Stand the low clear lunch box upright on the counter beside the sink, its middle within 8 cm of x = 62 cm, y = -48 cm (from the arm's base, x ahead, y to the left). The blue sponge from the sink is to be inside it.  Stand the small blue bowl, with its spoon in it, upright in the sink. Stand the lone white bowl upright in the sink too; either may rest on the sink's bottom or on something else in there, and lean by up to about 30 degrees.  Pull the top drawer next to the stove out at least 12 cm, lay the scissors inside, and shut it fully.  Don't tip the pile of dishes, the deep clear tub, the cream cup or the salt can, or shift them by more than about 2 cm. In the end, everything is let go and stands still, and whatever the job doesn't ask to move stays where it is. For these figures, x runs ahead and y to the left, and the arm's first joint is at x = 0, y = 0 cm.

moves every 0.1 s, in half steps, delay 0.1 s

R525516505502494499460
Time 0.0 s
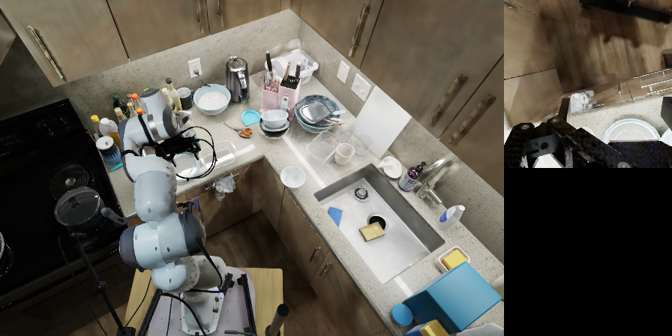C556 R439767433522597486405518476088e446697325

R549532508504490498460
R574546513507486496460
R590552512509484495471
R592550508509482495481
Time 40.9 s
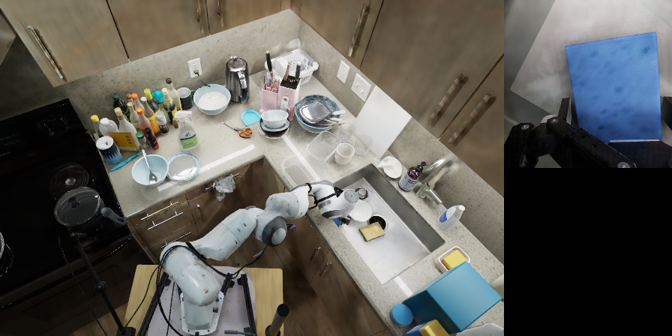C556 R615899432499599513588507452088e514790377

R502512499
R502512499500498500460e508508489
R502512499500498500460
R498514501500500500460
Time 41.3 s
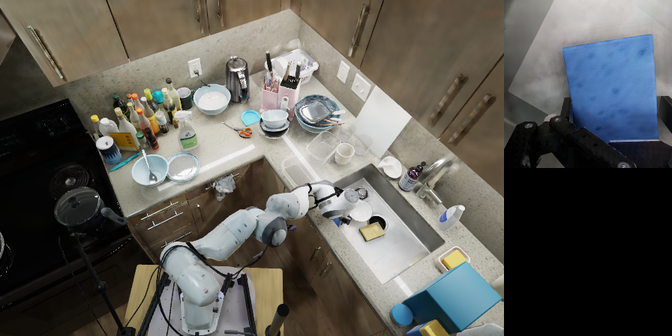C556 R616898432500599513588506453079e514790376

R490520503501500502460
R483522502501500502460
R481522503501498502460
R481522503501498502460
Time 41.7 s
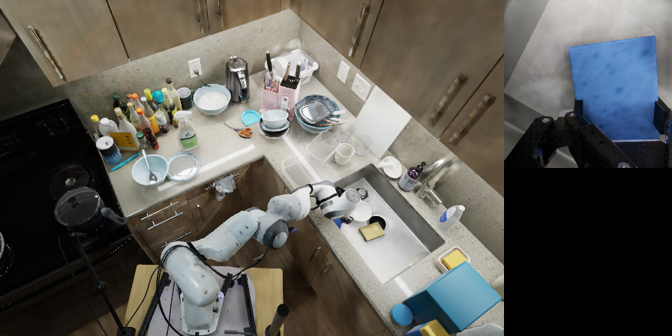C556 R617897432501599513588506452065e515791375

R481522503e498504501
R481522503e498504501
R481522503e498504501
R482522500e498504501
R483522498
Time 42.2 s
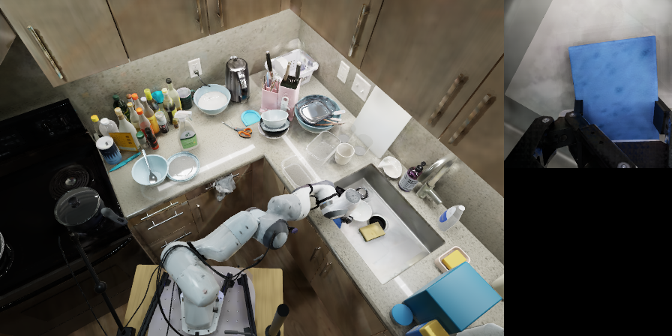C556 R617897432501599514588506452065e515790375

R483522498
R483522498
R483494498
R484466499
R484428499
R487392498
R490354498
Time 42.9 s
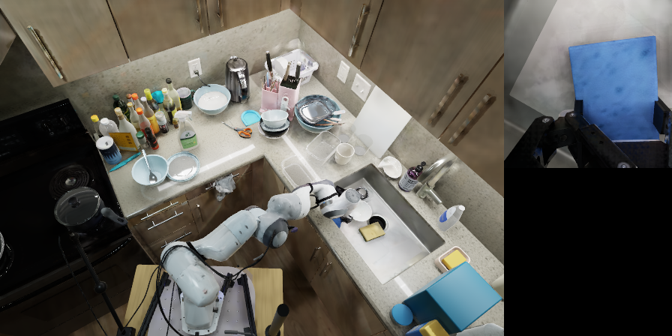C556 R617895433501599515587506452065e515787376

R488330495
R483320489493496504490
R476318481492496506490
R475320477492498506490
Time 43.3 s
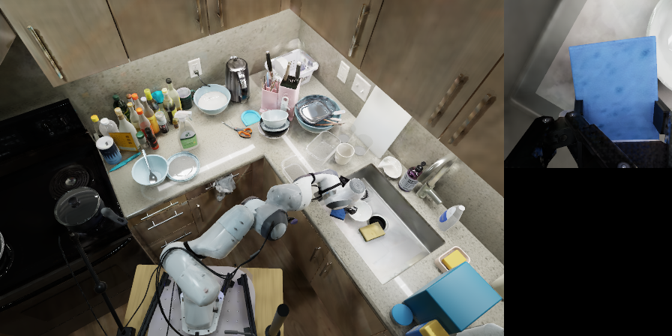C556 R619875437502599517588506452065e513774378

R474324475492498506490
R466330482491494505490
R458334488493492504490
R434358507492480502490
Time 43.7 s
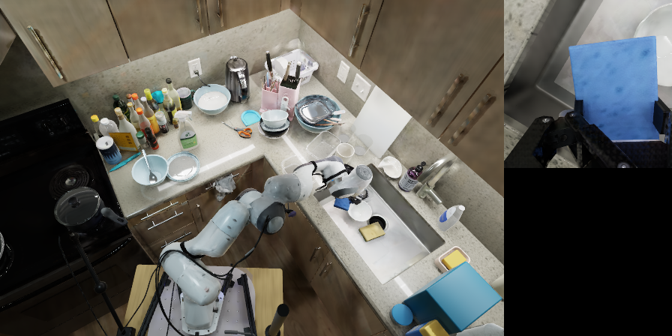C556 R618851439502599517589506454065e510760379

R415380524492468502490
R401418531492460502490
R399448530494458501490
R411468519494462501490
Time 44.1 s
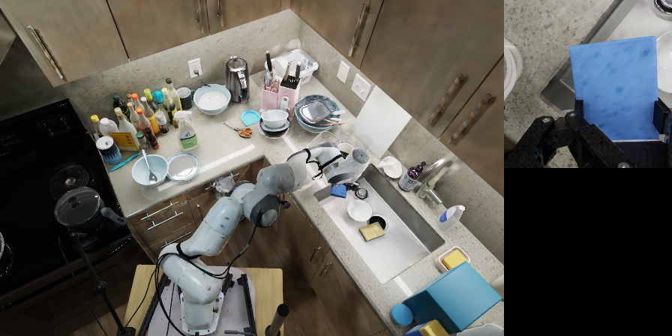C556 R609836447500599516594505468065e504750381

R416476517496462500490
R420476519496460497490
R428476517496464497490
R424474524498464496490
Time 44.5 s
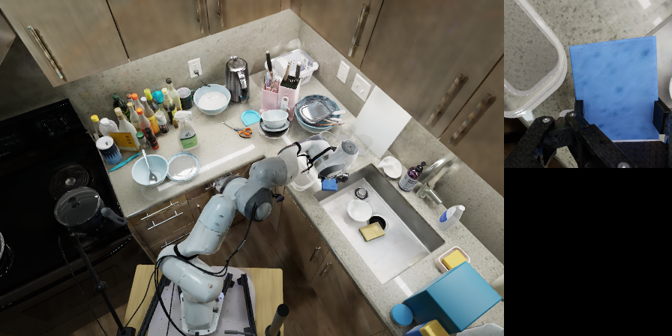C556 R597836454497599514599505486064e498745384

R422472527498462496490
R430472521498464496490
R427472525498462496490
R425472525498460496490
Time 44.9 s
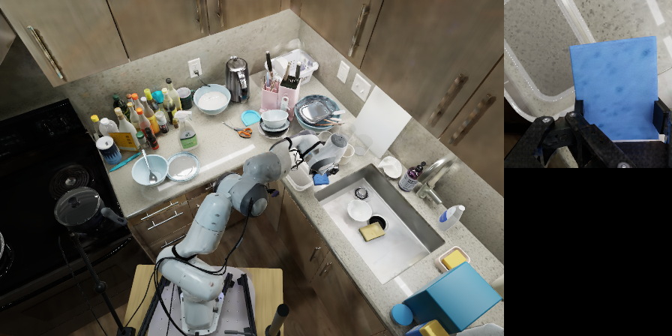C556 R587835462496599514600503504064e494742386

R434472521498464496490
R432474524498462496490
R429474528500460496490
R435476523500464496490
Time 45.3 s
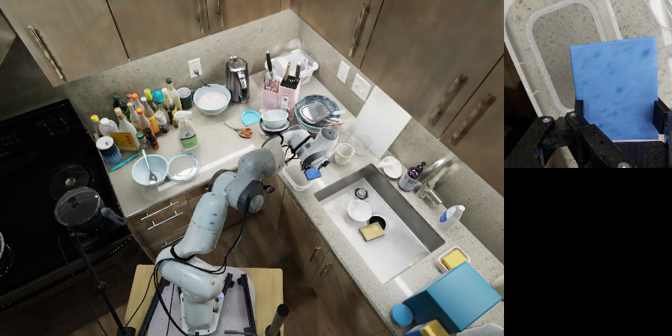C556 R577834470495599513598502522064e490741388

R439498518498466496490
R446520513498468496490
R458530506498474496490
R475544495498482496490
